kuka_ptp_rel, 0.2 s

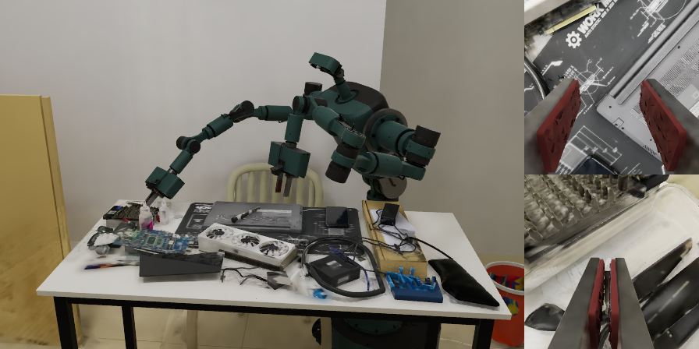R joints -145 -94 -62 31 -25 19 -5, 771 -122 34, 72 26 -64, 34 -94 0, 3. L joints -48 73 -5 -106 -99 98 -104, 381 217 165, 20 5 -98, 26 -97 0, 33. Camera 984 1674 794, -32 -88 -34, -94 34 0

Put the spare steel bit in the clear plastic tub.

R: PTP_REL {A1 0.00, A2 0.04, A3 -0.08, A4 0.31, A5 -0.12, A6 -0.25, A7 0.14}
R: GRIP(0.0)
L: GRIP(33.9)
